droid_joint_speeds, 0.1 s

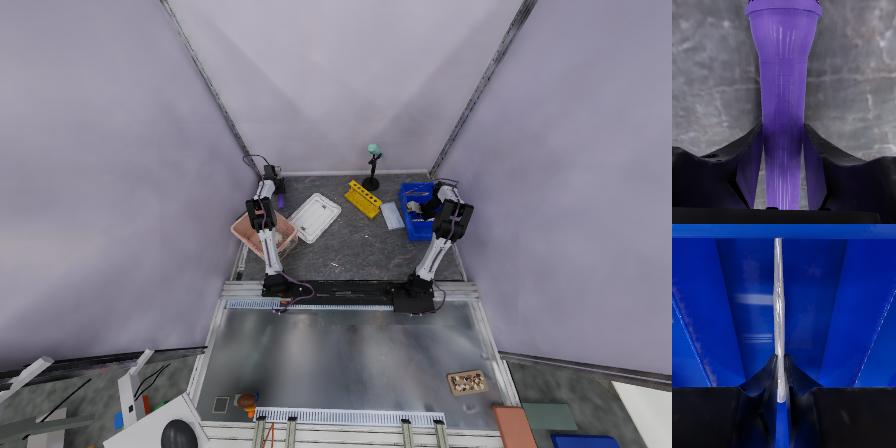R joints -20 125 96 -65 -11 -112, 386 -442 27, -1 21 -98, 100 4 0, 6. L joints 10 144 122 -32 1 4, 589 407 27, 58 8 -81, 11 -99 -2, 33. Camera -164 12 955, 49 4 -87, 1 -100 -4

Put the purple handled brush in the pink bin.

[0.00, 0.00, 0.00, 0.00, 0.00, 0.00, 1.00, 0.00, -0.01, -0.03, 0.02, 0.00, 0.00, 1.00]
